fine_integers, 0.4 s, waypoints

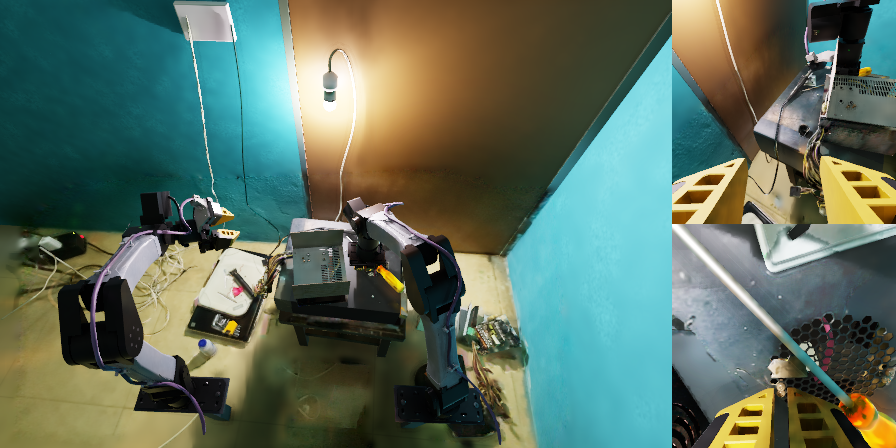R 357 -131 12, -3 -1 -100, 0 -100 1, 5. L 372 222 184, 42 -85 -33, -91 -42 -6, 45. Camera -128 -43 961, 56 0 -83, 3 -100 2
35724,-13102,1234,31345,-5,-450,481,37183,22211,18431,18103,-12147,13360,4490

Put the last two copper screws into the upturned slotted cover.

35570,-13278,2455,31309,-8,-509,0,37182,22210,18431,18117,-12136,13347,4514
